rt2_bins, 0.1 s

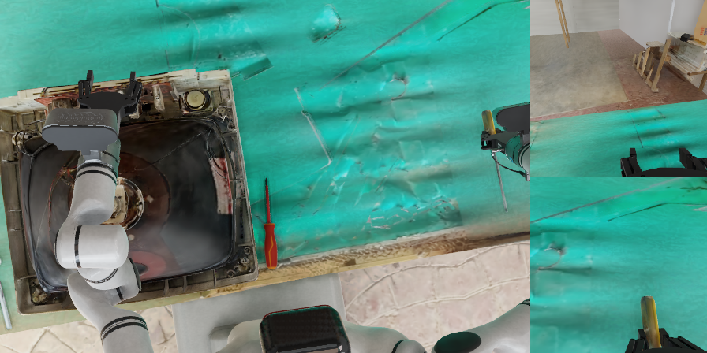R 363 -537 62, 34 -8 -94, 2 -100 9, 21. L 520 226 373, 81 -13 -57, -16 -99 -1, 62. Camera 253 97 1449, 7 -9 -99, -15 -99 8

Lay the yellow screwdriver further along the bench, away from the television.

0 128 128 123 128 128 128 255 128 128 128 128 128 128 0
